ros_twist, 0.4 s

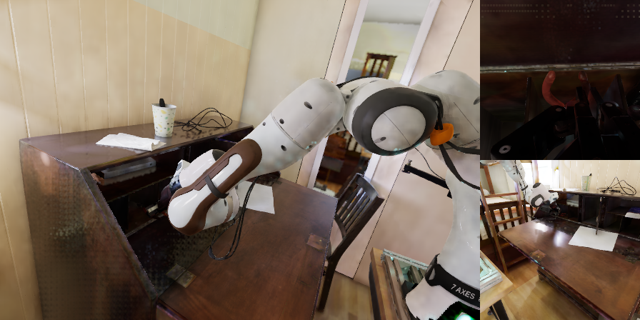R 800 82 54, 66 -5 -75, 9 100 1, 9. Camera 353 589 505, 32 -89 -33, -90 -39 17

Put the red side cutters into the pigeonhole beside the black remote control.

twist: {linear: {x: 0.055, y: -0.002, z: -0.015}, angular: {x: 0.00, y: 0.00, z: -0.01}}
gripper: {position: 0.000}
